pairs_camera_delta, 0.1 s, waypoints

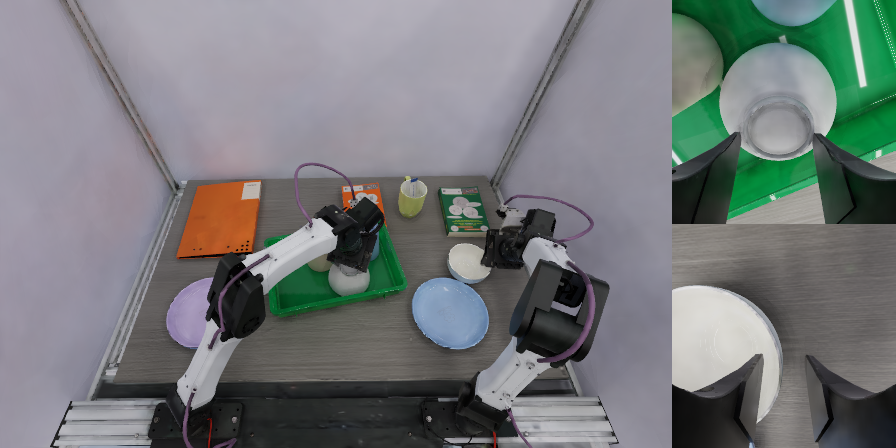R 434 104 953, -6 4 100, 100 6 5, 34. L 38 110 915, 15 28 95, 94 26 -22, 54. Camera 882, -2 -62 -78

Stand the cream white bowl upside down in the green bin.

R: position x=-2 y=+1 z=+5 rotation rx=-0.7 ry=-0.7 rz=-0.6 grip=+1 | L: position x=+4 y=+2 z=+4 rotation rx=+0.2 ry=-0.3 rz=-0.1 grip=-40
